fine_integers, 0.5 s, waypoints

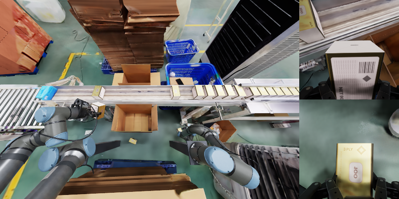R 182 -627 -830, 11 31 -94, 34 -90 -26, 68. L 305 351 101, 31 -23 -92, -38 -92 10, 78. Camera 118 -94 779, 40 1 -92, 0 -100 -1
18243,-62703,-82962,-27998,-4730,-2367,6766,30491,35136,10126,28758,-5363,5244,7836

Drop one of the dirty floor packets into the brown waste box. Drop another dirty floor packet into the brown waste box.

18246,-62694,-82964,-28000,-4736,-2379,2792,37944,19721,16303,26194,-9923,8175,3834
